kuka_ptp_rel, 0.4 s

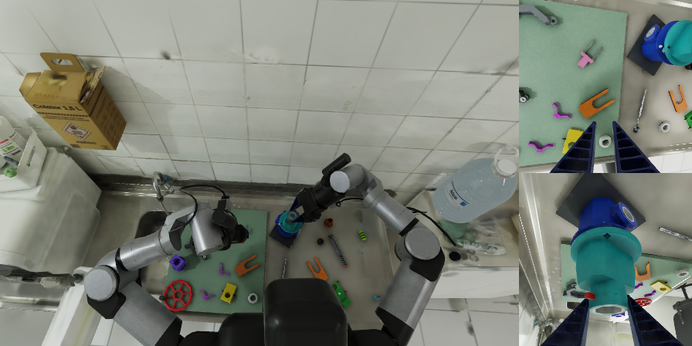R joints -98 -60 78 -76 -132 73 22, 422 -70 172, -10 49 -87, -98 -19 0, 40. L joints -90 78 -48 -122 106 88 17, 327 132 229, 21 -22 -95, 0 -98 22, 20. Camera 58 50 1170, 48 0 -88, -2 -100 -1

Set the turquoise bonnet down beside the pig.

R: PTP_REL {A1 2.29, A2 -6.18, A3 -1.20, A4 -0.63, A5 -2.23, A6 4.70, A7 -6.77}
R: GRIP(0.0)
L: GRIP(19.7)
